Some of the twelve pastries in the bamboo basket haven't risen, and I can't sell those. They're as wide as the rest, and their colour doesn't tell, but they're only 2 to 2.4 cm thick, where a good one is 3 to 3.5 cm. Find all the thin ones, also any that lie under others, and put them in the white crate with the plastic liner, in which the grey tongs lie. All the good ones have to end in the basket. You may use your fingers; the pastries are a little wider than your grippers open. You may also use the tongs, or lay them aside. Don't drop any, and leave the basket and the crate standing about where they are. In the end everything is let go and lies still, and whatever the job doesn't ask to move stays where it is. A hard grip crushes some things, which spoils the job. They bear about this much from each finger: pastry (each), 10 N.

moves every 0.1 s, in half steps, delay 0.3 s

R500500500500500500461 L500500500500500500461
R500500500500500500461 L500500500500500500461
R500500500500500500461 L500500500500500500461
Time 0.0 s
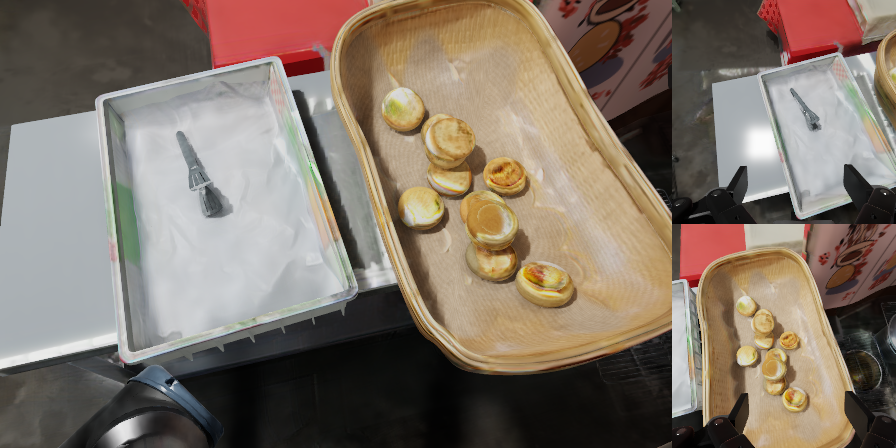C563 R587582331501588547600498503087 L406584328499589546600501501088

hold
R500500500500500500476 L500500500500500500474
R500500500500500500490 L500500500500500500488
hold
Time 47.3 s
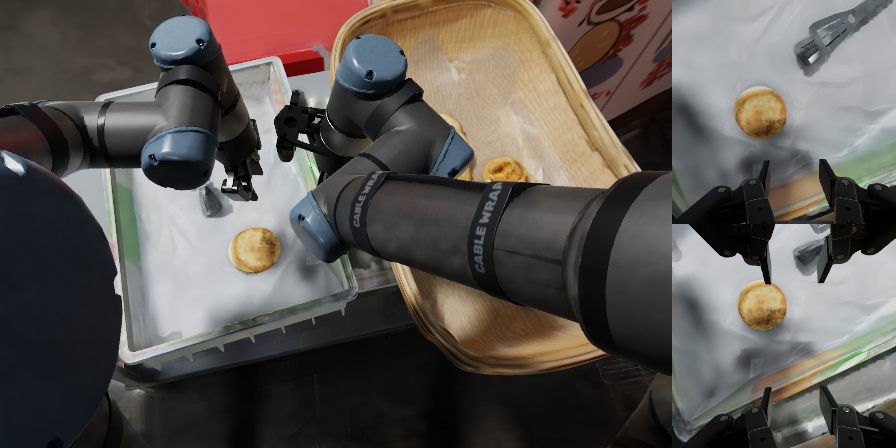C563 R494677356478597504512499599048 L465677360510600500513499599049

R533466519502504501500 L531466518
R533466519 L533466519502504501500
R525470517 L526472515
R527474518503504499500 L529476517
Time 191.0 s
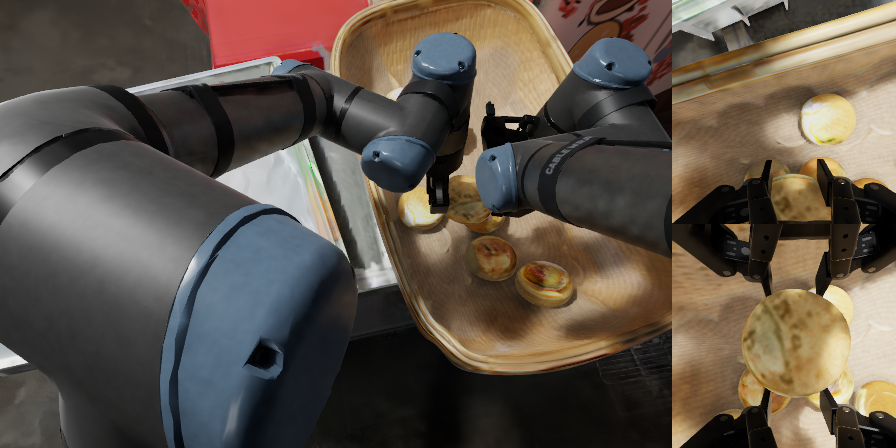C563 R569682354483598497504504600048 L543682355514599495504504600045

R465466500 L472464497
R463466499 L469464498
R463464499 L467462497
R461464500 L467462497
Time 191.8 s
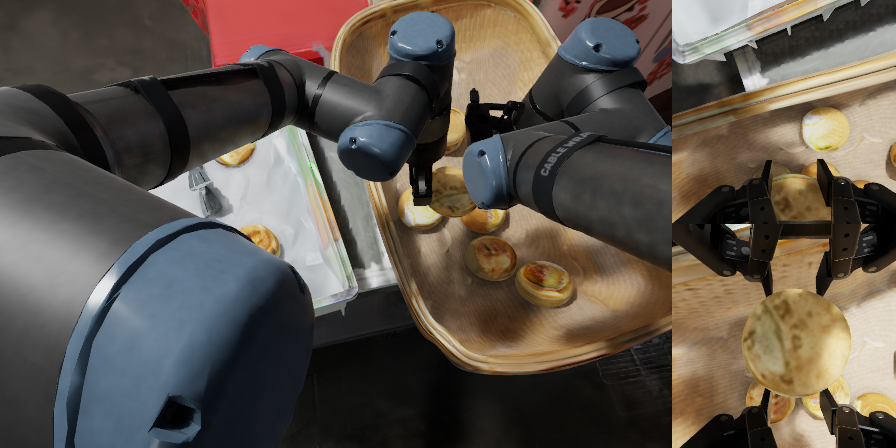C563 R561674353483598497504504600048 L535674355514599495504504600045

R460476497 L464474497
R455478497503500499500 L461478495501502498500
R453480498 L458478496
R451480496 L455480497
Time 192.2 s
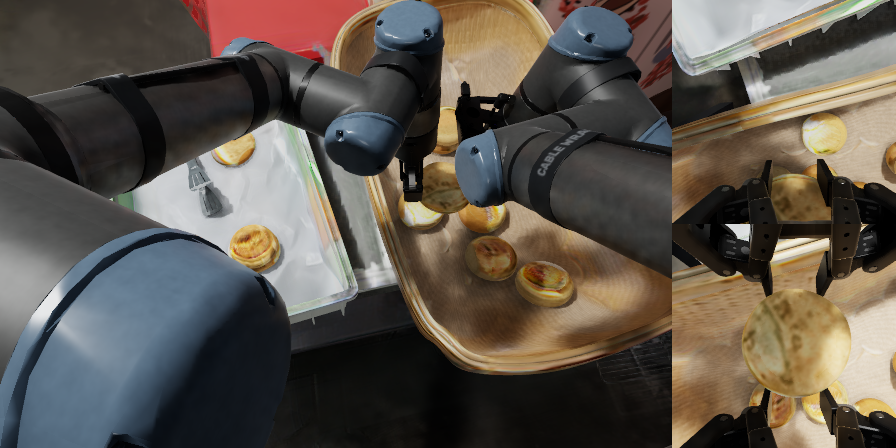C563 R557671353483598497504504600048 L531671355514599495504504600045

R451480496 L455480497
R460484497 L464484497
R459488499 L463486496
R457490498 L463490496
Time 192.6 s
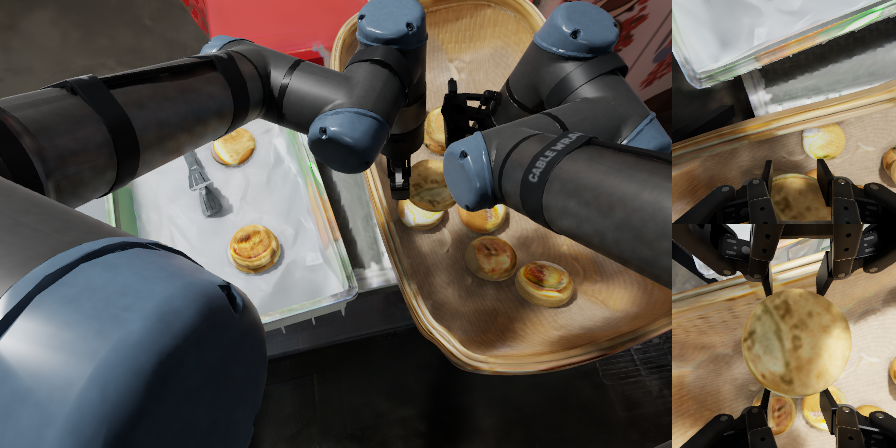C563 R552668353483599498505503600048 L526668354514599496505504600045

R453494498500502500500 L458492496502502497500
R450494498 L454494496
R448494497 L454494496
R447496499 L453494498
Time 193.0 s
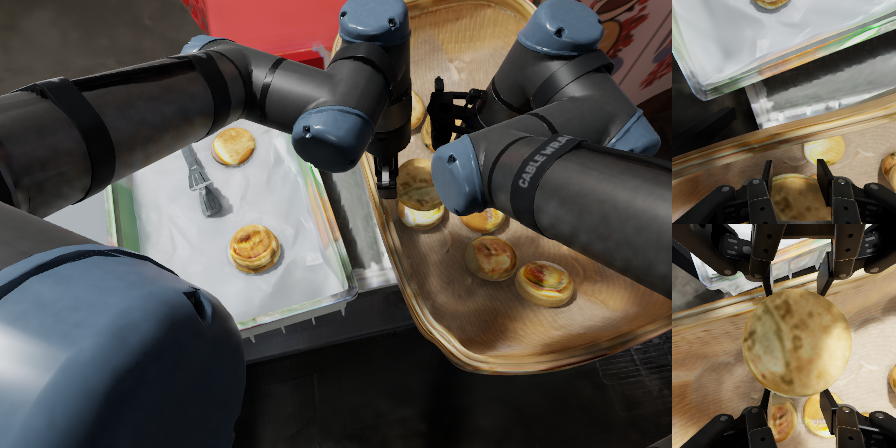C563 R547667352483599498505503600048 L521667354514599495505504600045

R447496499 L451496496
R454496499 L458496496
R454498499 L458496496
R453498498 L458496496
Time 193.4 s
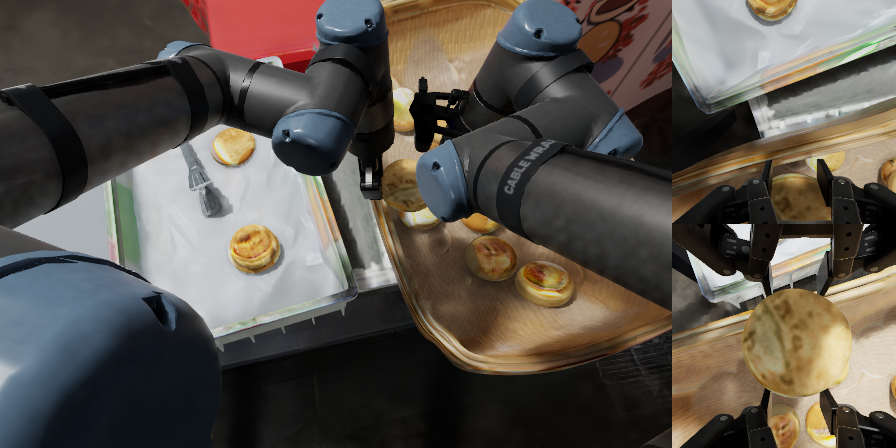C563 R541667352484599498506503600048 L515667353515599496506503600045

R450498498 L455496497
R450498498502502501500 L454496496503502499500
R447498499 L453496498
R447498499 L451496496
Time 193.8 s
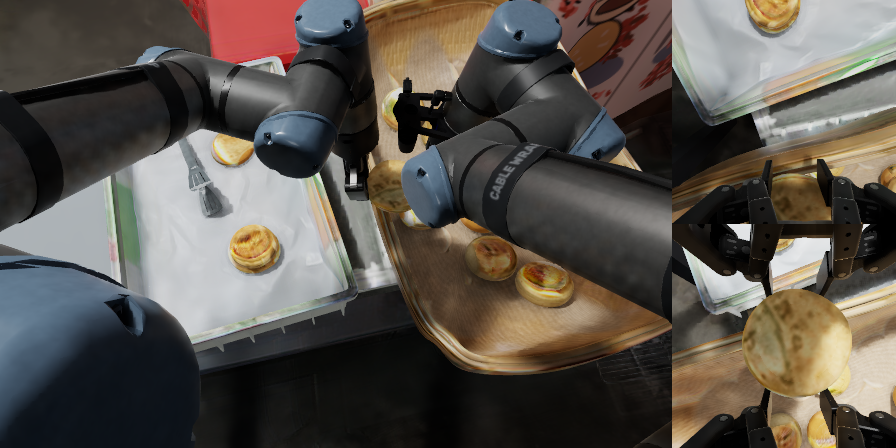C563 R536666351484599498506503600048 L510667353515599496506503600045

R447498499 L451496496
R452498499 L457496498
R452498499 L458498496
R452498499 L456498495
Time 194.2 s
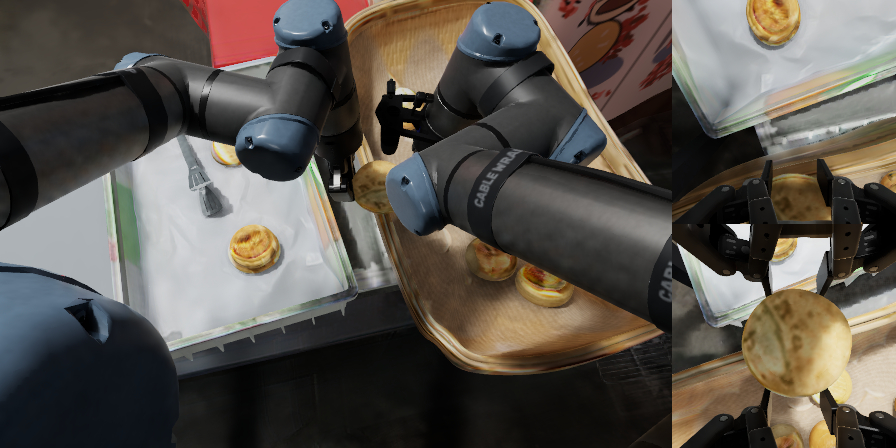C563 R530666351484599498506503600048 L504667353515599496506503600045

R450498498 L455498497
R447498499503500499500 L454498496
R447498499 L451498496
R447498499 L451498496501502498500
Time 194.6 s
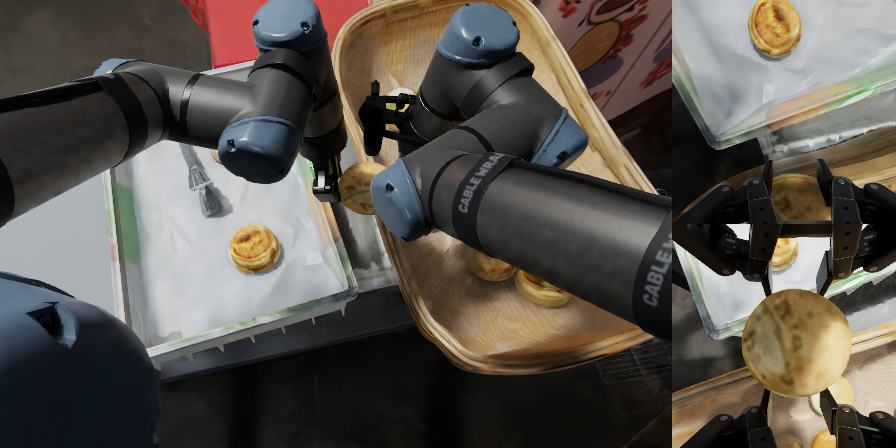C563 R525666350484599499507502600048 L499667352515599497506503600045

R445498498 L451498496
R453498498 L458498496
R454502499 L458502496
R454504499 L458504496
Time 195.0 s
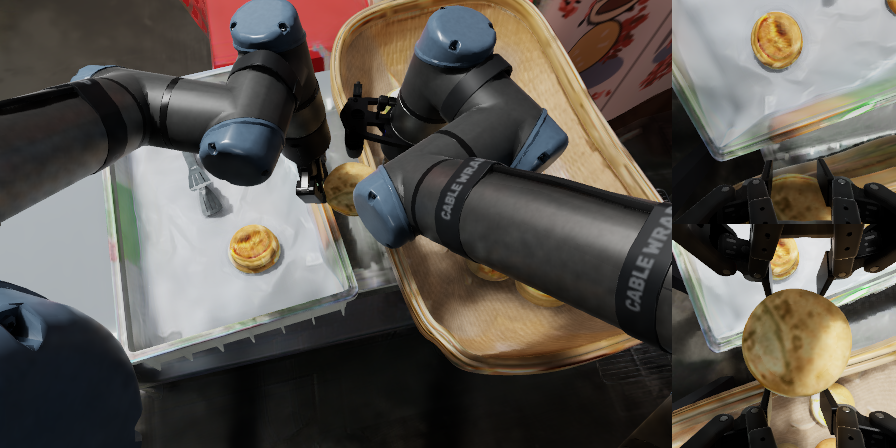C563 R519666350484599499507502600048 L493667352515599497507502600045

R452508499 L456508495
R450510498 L455510497503500499500
R450512498502502501500 L454510496
R448512497 L454512496
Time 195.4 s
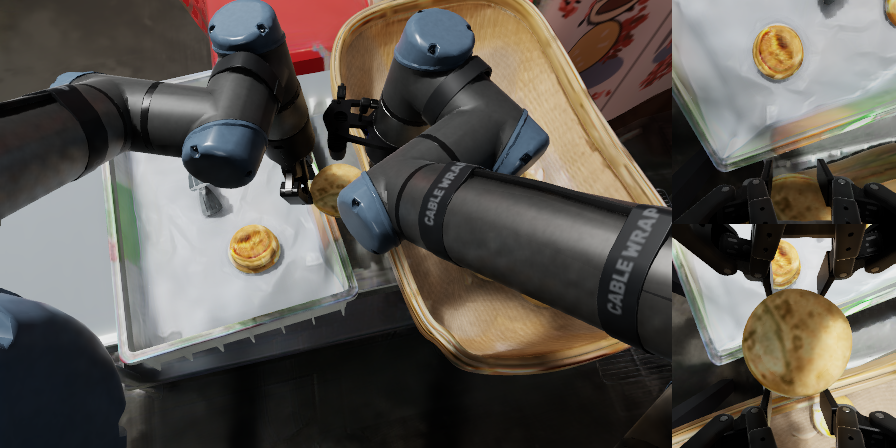C563 R514667349484599500507501600048 L488667351515599497507502600045

R459508499 L463508496
R461514500 L465514496
R462518501 L467518497
R461524500 L467524497501502498500
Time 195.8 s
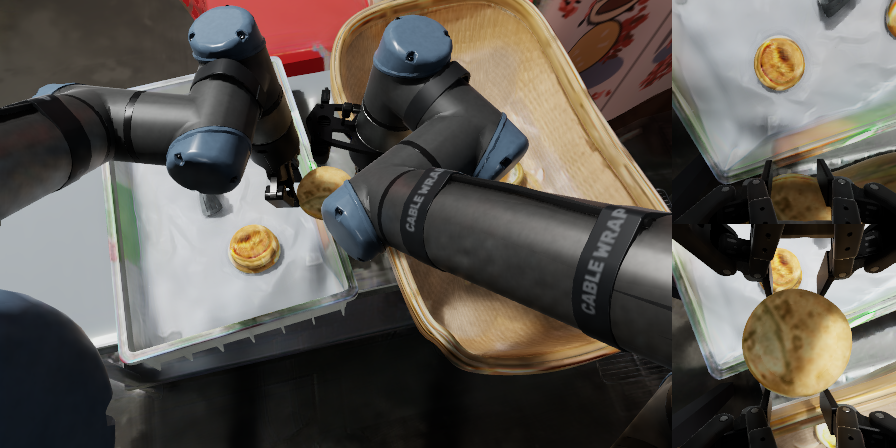C563 R508668349484599500507501600048 L482668351515599497507502600045

R461526500 L464526497
R459528499 L464530497
R459530499 L465532496
R459530499 L465532496
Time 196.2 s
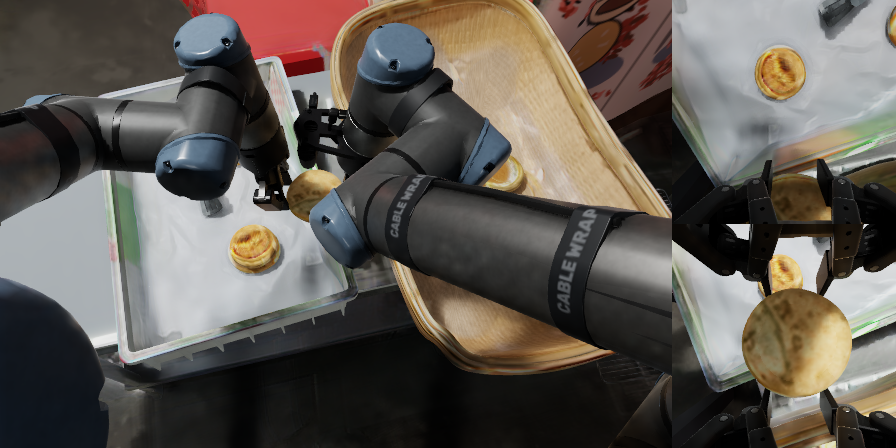C563 R504670349484599500508501600048 L478670351515599498507501600045

R465526500 L470528496
R465526500 L470528496
R465528500 L470528496
R463530499 L470530496
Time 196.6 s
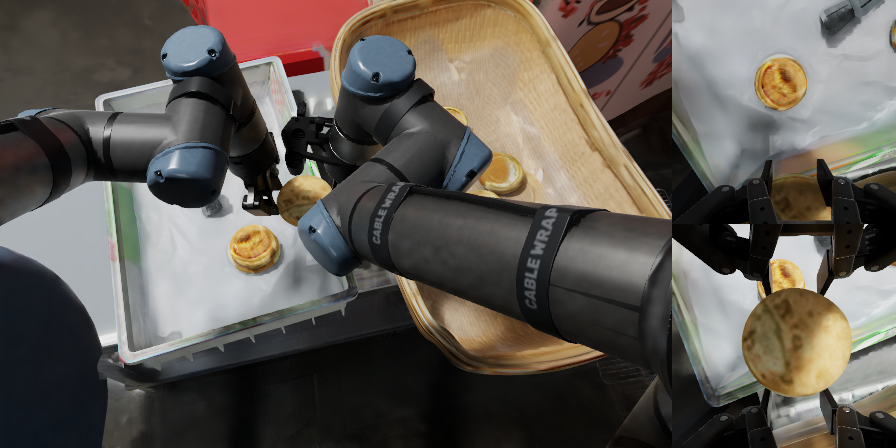C563 R500674348484599500508501600048 L474674350515599498508501600045

R463532499 L467532497
R462532498 L467534497
R461532500 L465534496
R461532500 L465536496
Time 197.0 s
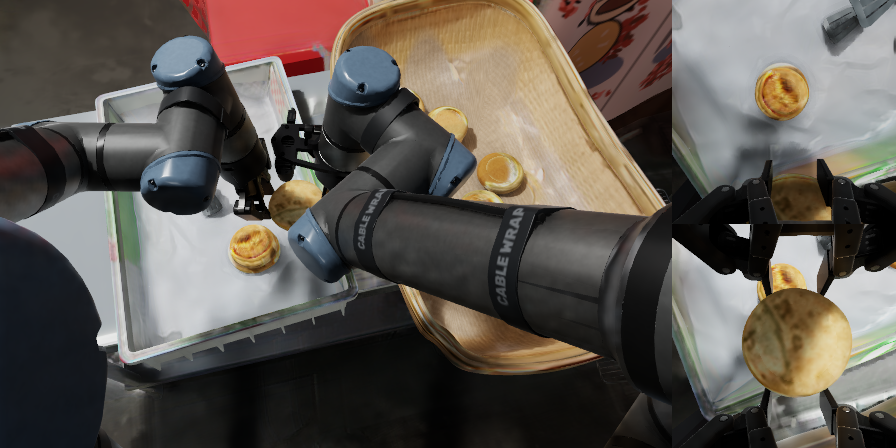C563 R496677348484599500508501600048 L470678350516599498508501600045

R463528499500502500500 L470532496
R463528499 L470532496
R463530499 L468532495501502498500
R462530498 L468532495
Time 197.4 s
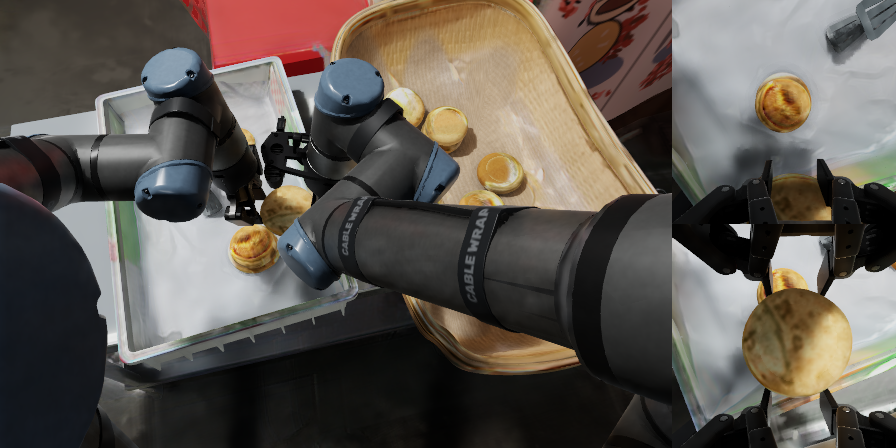C563 R492681348484599500508501600048 L466681350516599498508501600045

R462532498 L465532496
R462532498 L465534496
R461532500 L465534496
R461534500 L465534496
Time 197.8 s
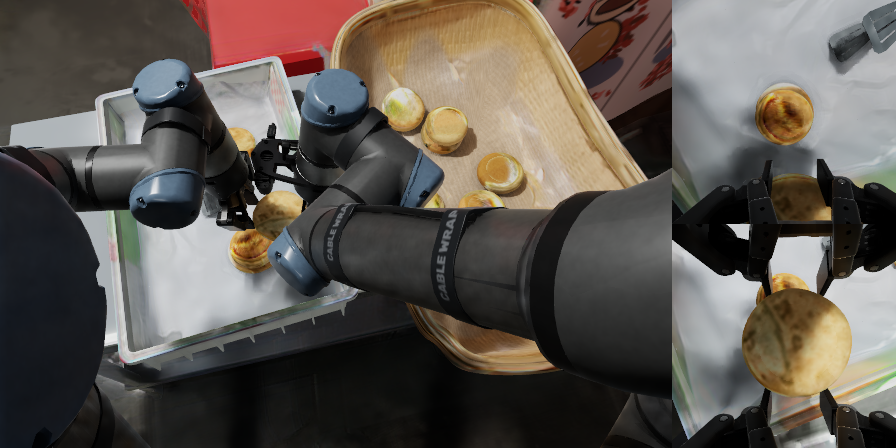C563 R488685347485599500509501600048 L462685349516599498508501600045

R465530500 L470530496
R465530500 L470532496
R466530498 L471532494
R465532500 L470534496
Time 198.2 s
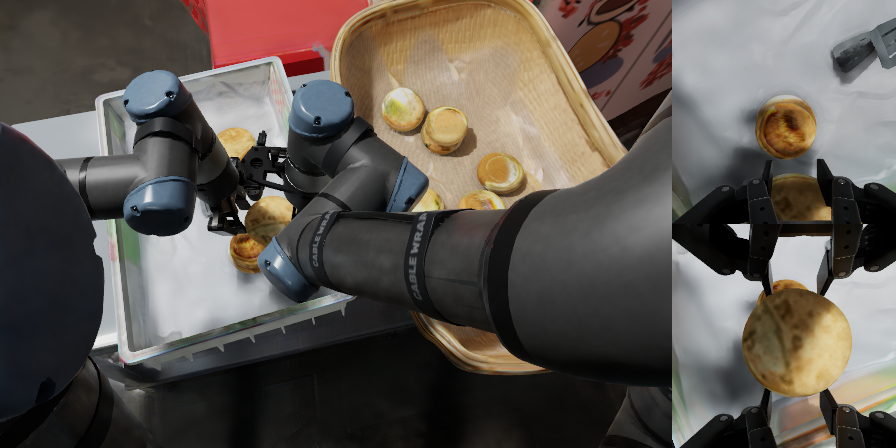C563 R484689347485599500509501600048 L458689349516599498509501600045

R463534499 L468536495
R463534499 L468536495
R463534499 L468534495
R466530498 L471532494
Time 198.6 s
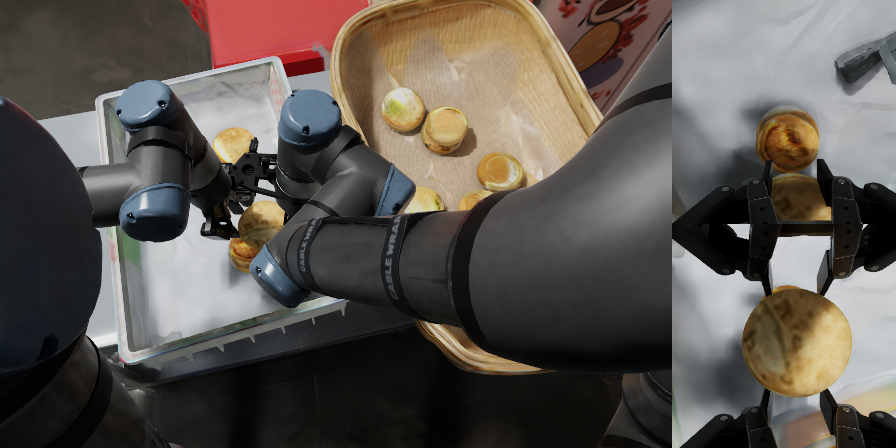C563 R480693347485599500509501600048 L454693349516599498509501600045

R469528501 L473530495
R477520500 L481522496
R481520500 L486522496
R486520501 L490522497
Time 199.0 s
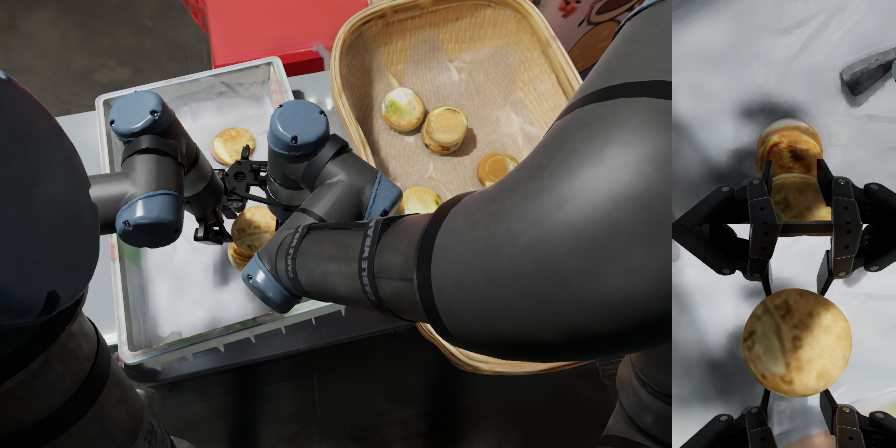C563 R476697346485599500509501600048 L450697349516599498509501600045

R487522502 L492522498
R487522502 L492522498
R489522503 L494522499
R490520501 L495520497
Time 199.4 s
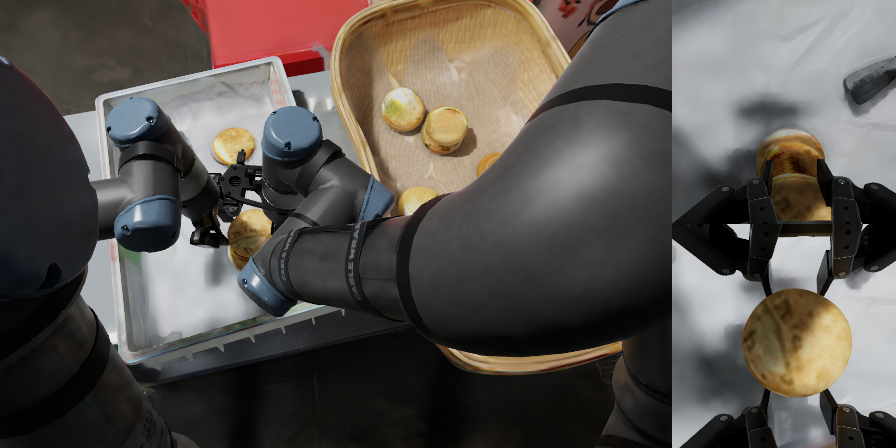C563 R474700346485599500509501600048 L448700348516599498509501600045

R492518502 L495520497
R492516502 L497518498
R492514502 L497516498
R492512502 L497514498
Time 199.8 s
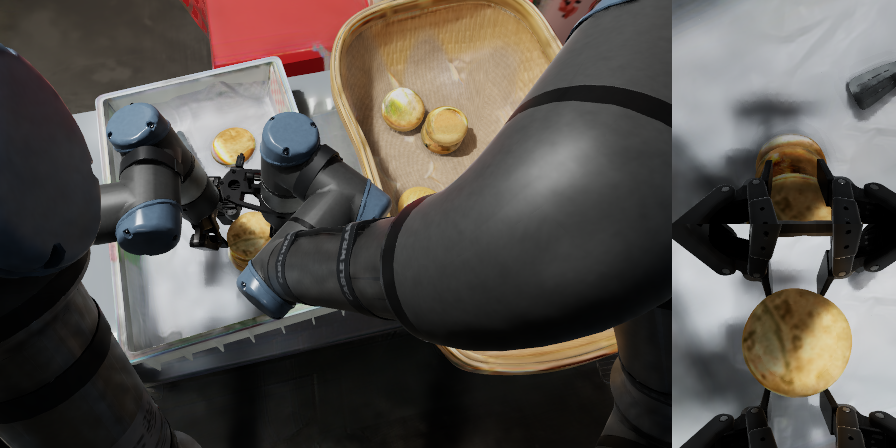C563 R473702346485599500509501600048 L447703348516599498509501600045

R493512500 L498512496
R493510500 L498510496
R493510500 L498510496
R495508501 L499510497
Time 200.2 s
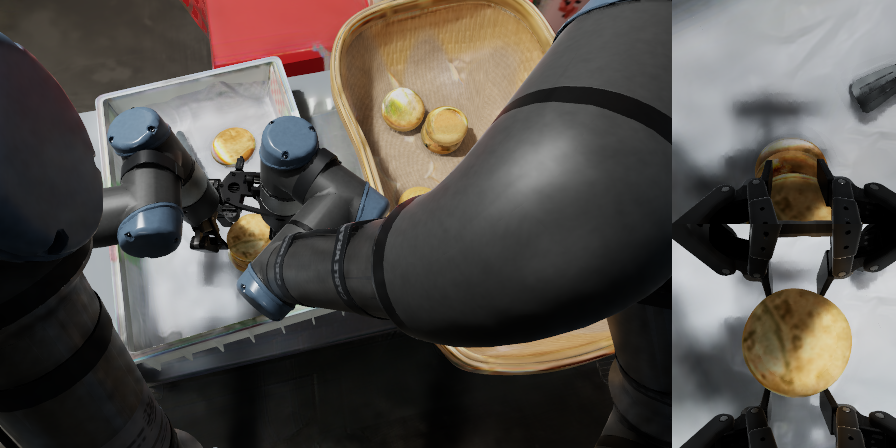C563 R473704346485599500509501600048 L447705348516599498509501600045

R495508501 L498510499
R494508503 L498508499
R494508503 L498508499
R494508503 L498508499
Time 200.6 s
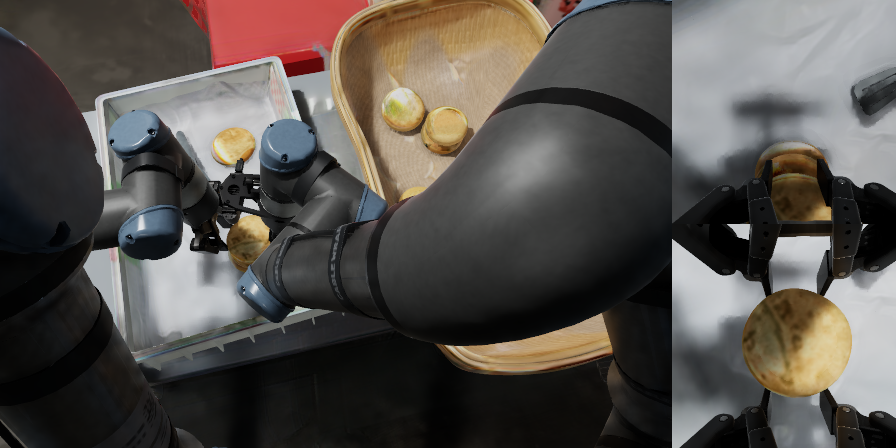C563 R473705346485599500509501600048 L447706348516599498509501600045

R494508503 L498508499
R495506501 L499508497
R493506500 L498508496
R493506500 L498508496
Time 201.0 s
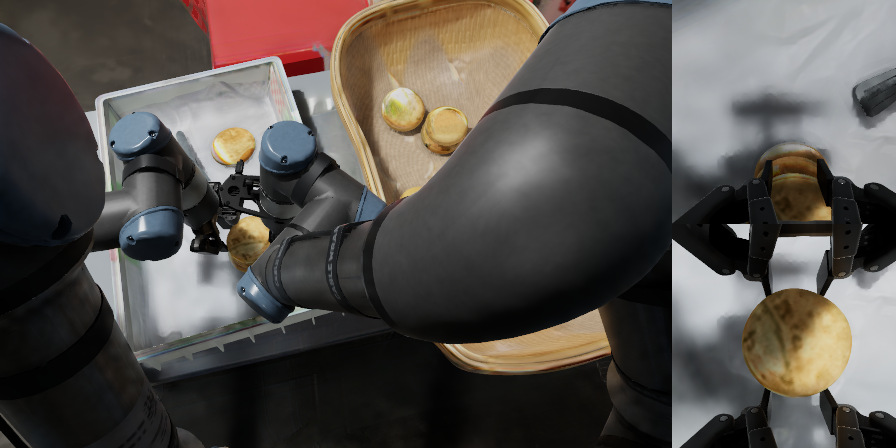C563 R472707346485599500509501600048 L446707348516599498509501600045

R495506501 L498506496
R495504501 L499504497
R495502501
R496500502
